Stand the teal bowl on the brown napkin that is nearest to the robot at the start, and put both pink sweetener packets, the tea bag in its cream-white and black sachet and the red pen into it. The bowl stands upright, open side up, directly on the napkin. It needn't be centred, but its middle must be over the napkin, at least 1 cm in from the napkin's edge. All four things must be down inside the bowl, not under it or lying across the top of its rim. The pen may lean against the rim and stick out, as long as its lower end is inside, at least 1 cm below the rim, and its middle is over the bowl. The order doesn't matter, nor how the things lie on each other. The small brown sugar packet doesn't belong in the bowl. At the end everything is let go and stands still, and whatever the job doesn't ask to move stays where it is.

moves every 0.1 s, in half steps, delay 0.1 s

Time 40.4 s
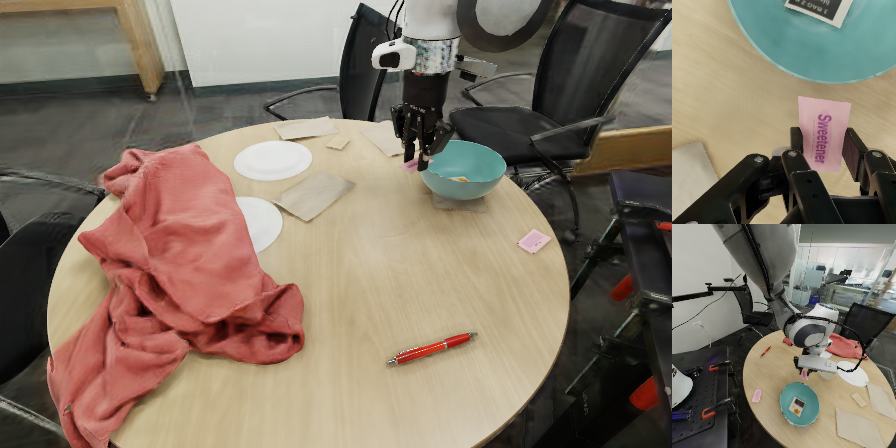C541 R538589402503600499555498417034e616446367

R584482539503496506490
R581494539503496506490
R579504541503496506490
R575512540503496506490
R565536536502496504490
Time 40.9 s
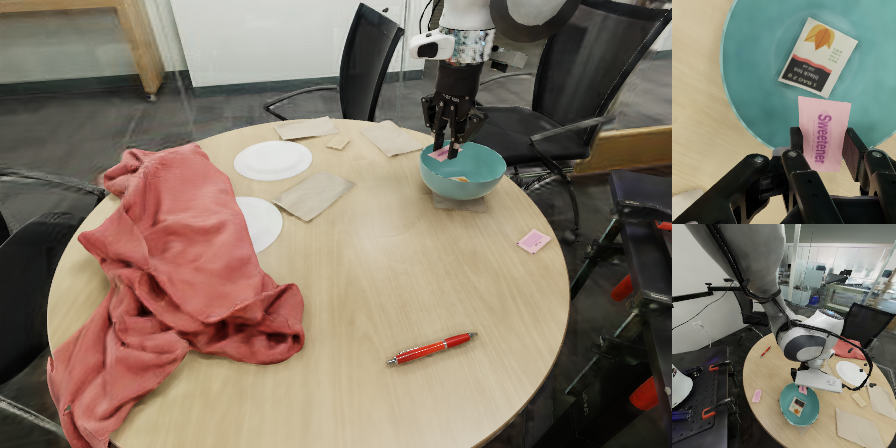C541 R553588411502600499556498417034e624442368

R551550531503496506490
R535558524503496506490
R518548516503496506490
R505548513504496504490
R496544510504496504490
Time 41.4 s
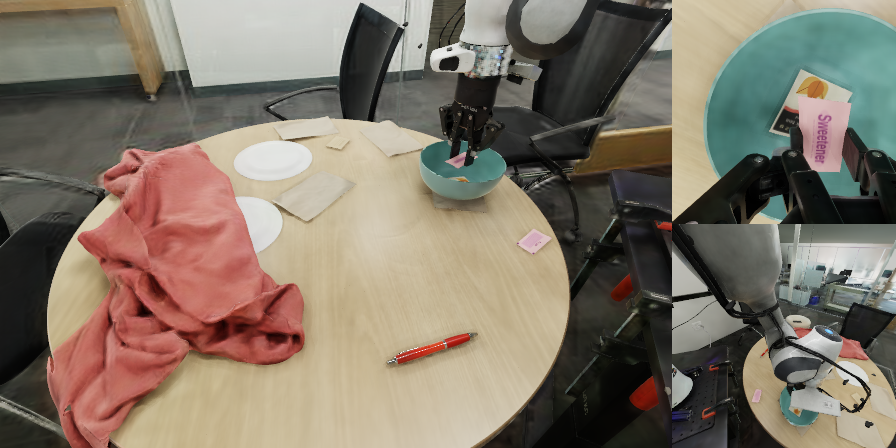C541 R563596415502600498557497418034e626444371

R493542510504496504490
R490540510506498503490
R489532512506498503490
R488528513506498503490
R486526515506498503490
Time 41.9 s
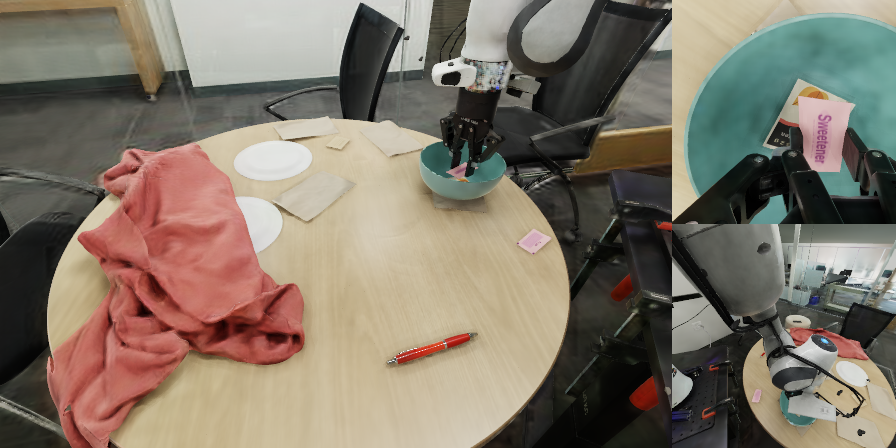C541 R564601414501600497558497418034e625448374

R486526515506500503490
R486528515506500503490
R486528515506500503490
R486524512506500503514
R486518512506500503513
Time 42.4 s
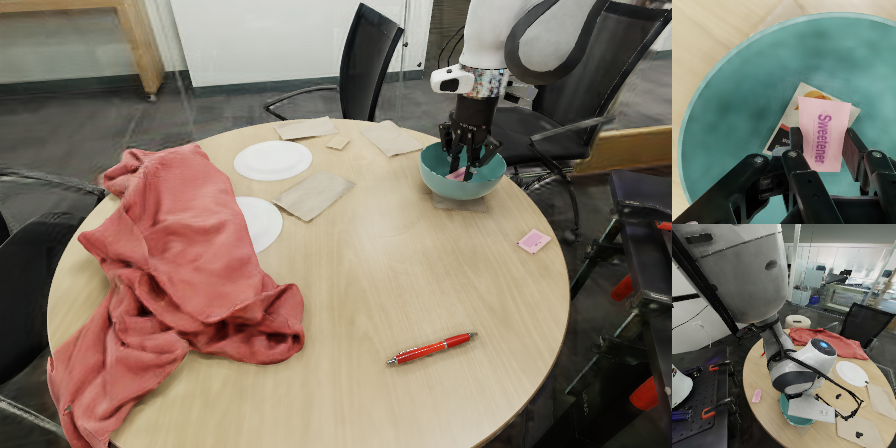C541 R564604415501600497558497419034e623449376

R486514512506500503513
R488510513506500503507
R488510513507500504500
R488510513506500503500
R490510510
